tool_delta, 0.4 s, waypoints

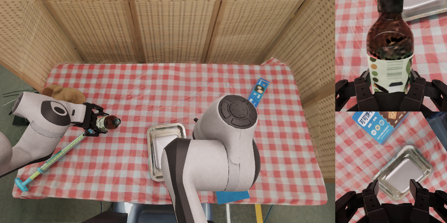R 104 623 126, -6 100 3, -62 -1 -79, 55. L -274 779 241, 53 84 6, -7 11 -99, 61. Camera 884, 0 93 36, 100 0 0

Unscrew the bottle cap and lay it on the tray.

R436538498499501504499 L522518490508524494460
